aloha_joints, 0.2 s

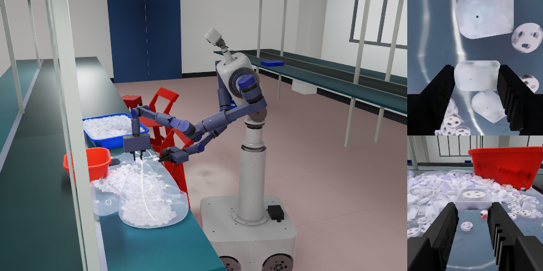R joints -68 120 62 -56 -9 -24 -22, 544 224 61, 84 54 0, 54 -84 1, 21. L joints -1 104 -37 -40 -40 93 28, 672 139 27, 0 1 -100, -94 -33 0, 30. Base. Camera 423 2066 872, -6 -94 -34, -100 7 0
[-0.019, 1.807, -0.640, -0.702, -0.702, 1.631, 0.484, 0.37, -1.181, 2.086, 1.082, -0.971, -0.151, -0.413, -0.378, 0.25, 0.000, 0.000, 0.000]

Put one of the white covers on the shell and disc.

[-0.037, 1.801, -0.654, -0.743, -0.709, 1.684, 0.454, 0.29, -1.181, 2.086, 1.082, -0.971, -0.151, -0.413, -0.378, 0.00, 0.000, 0.000, 0.000]
